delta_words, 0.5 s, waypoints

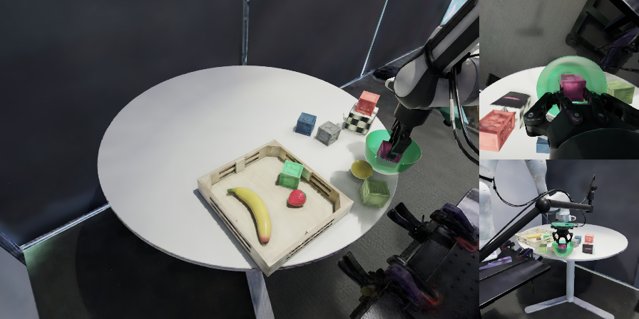R 451 537 581, 1 100 0, -35 0 -94, 48. Camera 608, 1 71 71, 100 -1 0

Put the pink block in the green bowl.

R left 3 down 9 away 7 ccw 1 tipleft 1 close 40
